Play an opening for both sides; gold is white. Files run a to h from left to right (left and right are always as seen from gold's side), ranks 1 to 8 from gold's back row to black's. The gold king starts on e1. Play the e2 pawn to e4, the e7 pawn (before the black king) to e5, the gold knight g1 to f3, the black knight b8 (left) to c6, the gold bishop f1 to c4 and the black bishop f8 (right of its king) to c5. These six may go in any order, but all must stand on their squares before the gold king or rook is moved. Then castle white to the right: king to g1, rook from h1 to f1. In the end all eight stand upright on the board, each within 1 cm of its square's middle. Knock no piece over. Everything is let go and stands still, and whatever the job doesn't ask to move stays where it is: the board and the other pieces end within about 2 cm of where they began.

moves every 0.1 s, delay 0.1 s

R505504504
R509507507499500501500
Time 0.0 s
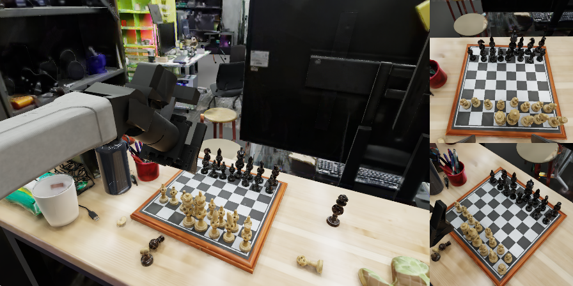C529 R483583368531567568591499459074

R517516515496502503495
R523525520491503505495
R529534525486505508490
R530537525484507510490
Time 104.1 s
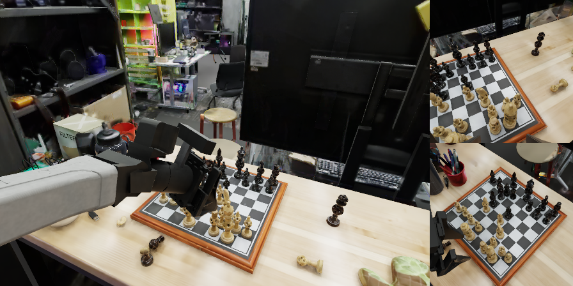C529 R499599359566552554563500422060

done
